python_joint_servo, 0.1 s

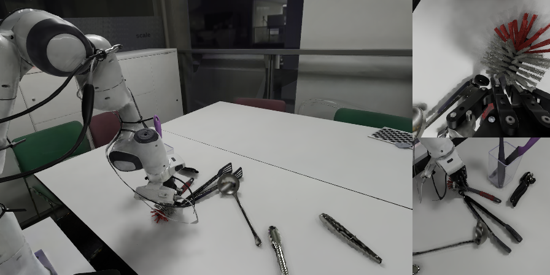R joints -26 29 29 -142 54 186 -85, 490 -14 19, 26 14 -95, -48 88 -1, 14. Camera 27 -664 627, 66 63 -41, 67 -74 -6
arm.servo_j([-0.455, 0.503, 0.505, -2.482, 0.943, 3.243, -1.476])
arm.gripper.move(0.014)

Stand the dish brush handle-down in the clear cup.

arm.servo_j([-0.426, 0.473, 0.474, -2.491, 0.940, 3.204, -1.462])
arm.gripper.move(0.000)
